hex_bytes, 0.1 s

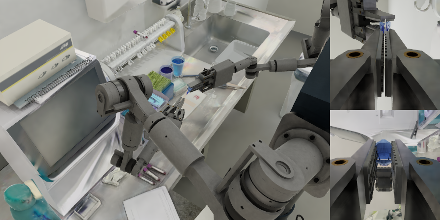R 104 759 826, -85 0 -53, 0 100 0, 12. L 57 756 740, 45 1 89, -89 0 45, 1. Camera 961, 0 73 68, 100 0 0

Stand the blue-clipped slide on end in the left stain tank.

800800800800800800E5F8007F7806800800800FFF
